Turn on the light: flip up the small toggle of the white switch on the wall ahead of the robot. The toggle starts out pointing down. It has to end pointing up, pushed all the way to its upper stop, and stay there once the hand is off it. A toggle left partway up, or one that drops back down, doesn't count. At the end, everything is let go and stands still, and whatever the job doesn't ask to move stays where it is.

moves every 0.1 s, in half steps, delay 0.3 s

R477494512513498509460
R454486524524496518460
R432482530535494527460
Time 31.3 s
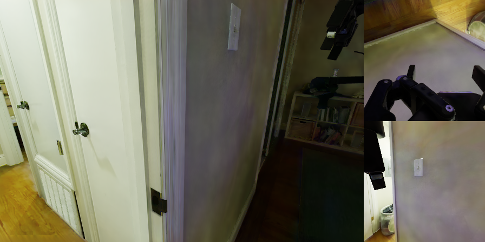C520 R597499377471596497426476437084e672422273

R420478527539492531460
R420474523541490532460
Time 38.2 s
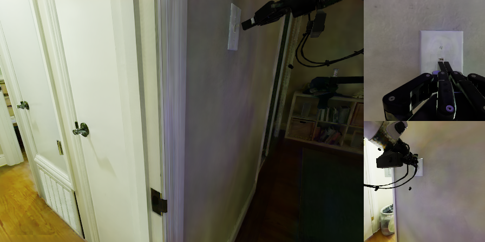C520 R546475402421535550446501416000e680432313

hold
hold
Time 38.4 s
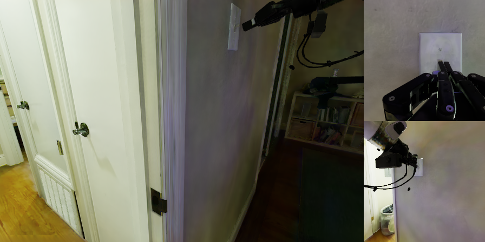C520 R546476401421536551446500416000e680432312

R500496502
R500496502
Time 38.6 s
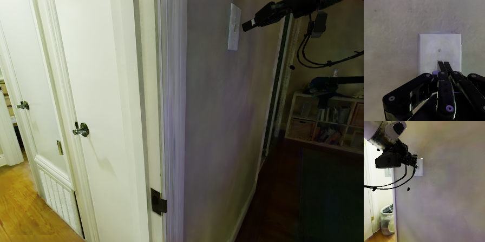C520 R546476401422536551446500416000e680431312

R500496502
R498496502
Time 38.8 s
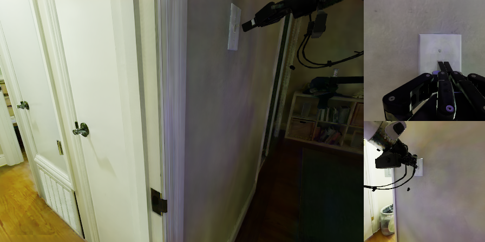C520 R546476401422536551446501416000e679431312

R498496502
R498496502
R521494488500498502540
R538494477500498502540
R549494467498498502540
R543500468498498500540
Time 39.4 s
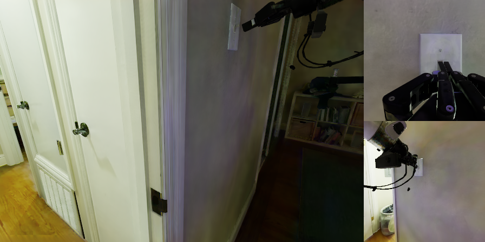C520 R546476402422536551445501416001e680431311

R539502468500498500540
R533504469500496500540
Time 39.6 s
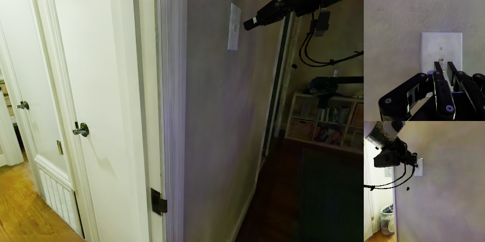C520 R549475401422536552445501416016e681431310

R529506469500496500540
R528506471500496500538
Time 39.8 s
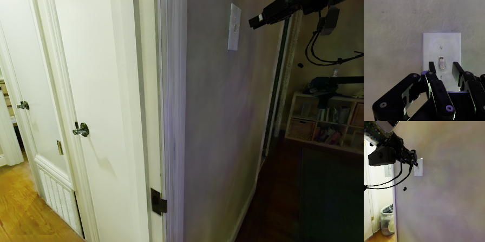C520 R552474399422536552445500417033e684431307

R524504474500496500529
R522504476500496500521
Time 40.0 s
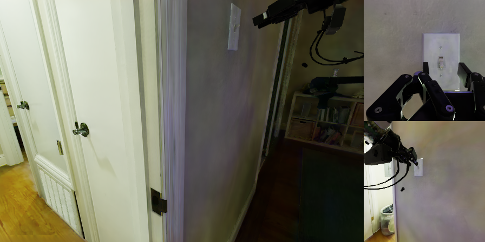C520 R554474398422536552445500417050e686430305

R522504478500496500512
R522504478
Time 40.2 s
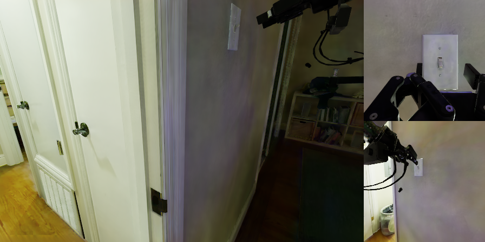C520 R556474397422536551445500417068e688431304

R518504480
R513504483
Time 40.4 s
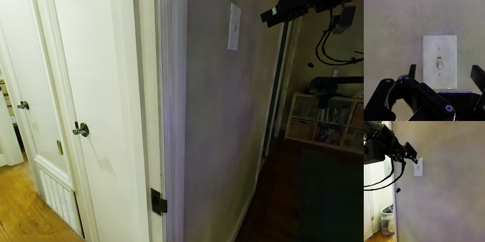C520 R557474396422536551445500416083e689431302

R509504485
R505504488
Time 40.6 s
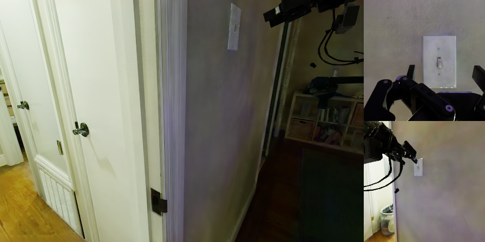C520 R558474395422536551445499416084e690431301

R505504490
R505504490
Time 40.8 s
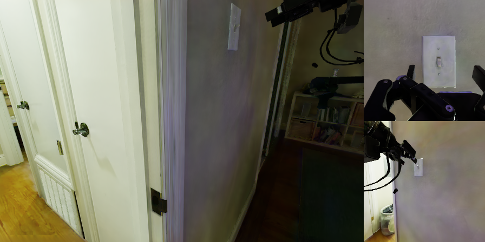C520 R559474395422536551445499416084e691431301

R505504491
R503502494
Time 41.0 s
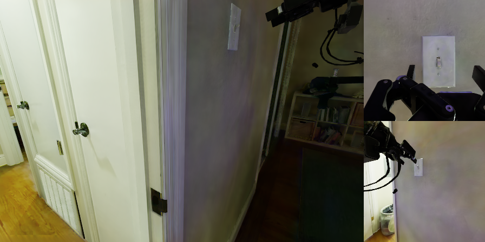C520 R559474394422536551445499416084e691431301

R504500498
R502500500
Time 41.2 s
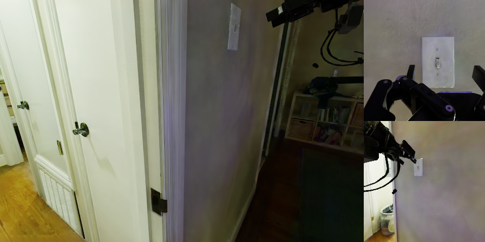C520 R559474394422536551446499416084e691431301

hold
hold
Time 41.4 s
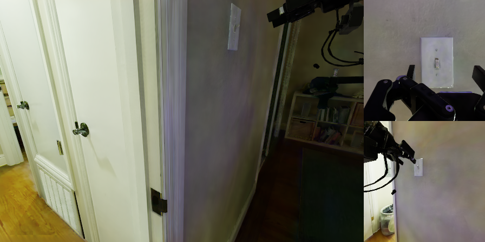C520 R559475393421536550446499416084e692431301

hold
hold
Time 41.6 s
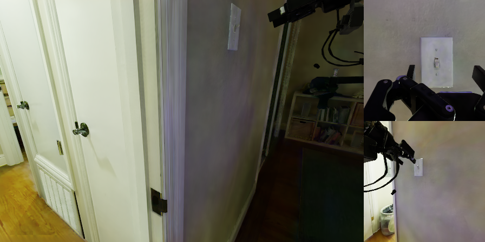C520 R560475393421536550446500416084e693432301

hold
hold
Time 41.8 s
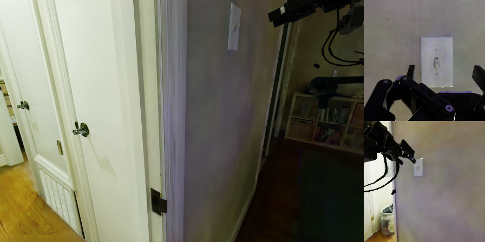C520 R560475393421536550447500415084e693432301

hold
hold
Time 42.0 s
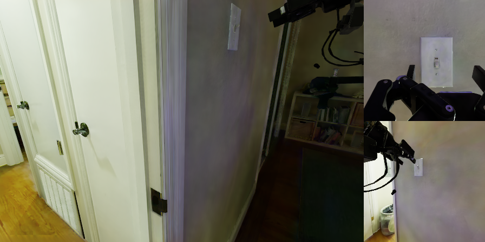C520 R560475393421536550447500415084e693432301

hold
hold
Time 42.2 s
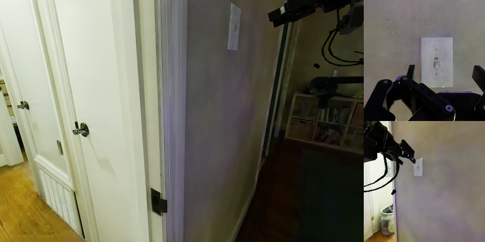C520 R560475393421536550447500415084e693432301

hold
hold
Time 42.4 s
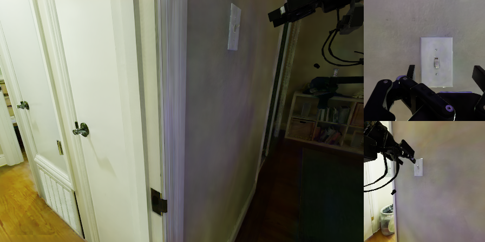C520 R560475393421536550447500415084e693432301

hold
hold
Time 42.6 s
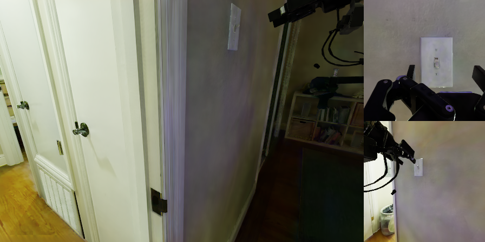C520 R560475393421536550447500415084e693432301

done
